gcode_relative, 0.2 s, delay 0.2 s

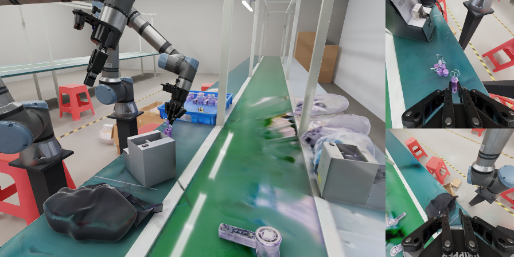R 330 -350 349, -21 -44 -87, -74 65 -15, 31. L 391 91 82, -24 -37 -90, -91 40 8, 17. Camera 835 -917 477, -29 89 -36, 95 31 1

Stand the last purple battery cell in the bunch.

T1 G91 G1 X0.0 Y0.0 Z0.0 A0.0 B0.0 C0.0 S31.8
T2 G91 G1 X10.5 Y5.0 Z4.4 A-5.8 B0.4 C2.7 S0.0
